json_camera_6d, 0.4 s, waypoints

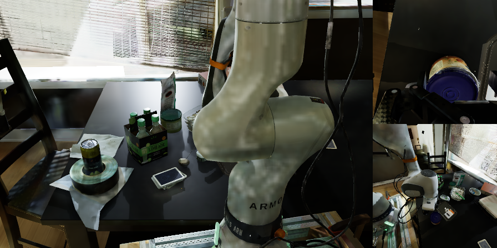R 202 137 1064, 2 85 52, -31 -49 81, 88. Camera 772, -1 -85 -53
{"arm": {"position": [0.202, 0.137, 1.064], "rotation": [-0.950, 0.182, -0.253, -0.311, -0.492, 0.813], "gripper": 0.088}}

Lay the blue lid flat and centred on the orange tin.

{"arm": {"position": [0.189, 0.065, 1.012], "rotation": [-0.950, 0.173, -0.261, -0.313, -0.498, 0.809], "gripper": 0.088}}
